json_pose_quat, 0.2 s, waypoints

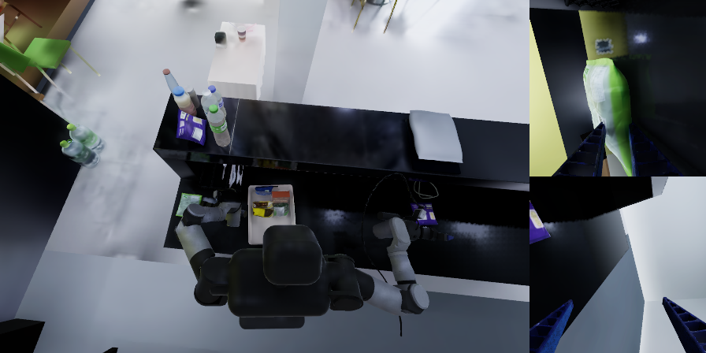R 157 -764 256, -1 -96 -27, -28 -26 93, 102. L 353 427 22, 29 82 -49, -17 -46 -87, 28. Camera 54 54 1281, 36 -2 -93, -1 -100 1
{"right": {"position": [0.157, -0.764, 0.256], "rotation": [0.598, 0.789, -0.115, 0.080], "gripper": 0.102}, "left": {"position": [0.353, 0.427, 0.022], "rotation": [0.497, -0.851, 0.146, -0.085], "gripper": 0.028}}

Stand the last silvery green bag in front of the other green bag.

{"right": {"rotation": [0.599, 0.789, -0.115, 0.079], "gripper": 0.103}, "left": {"position": [0.351, 0.425, 0.030], "rotation": [0.492, -0.854, 0.148, -0.082], "gripper": 0.021}}
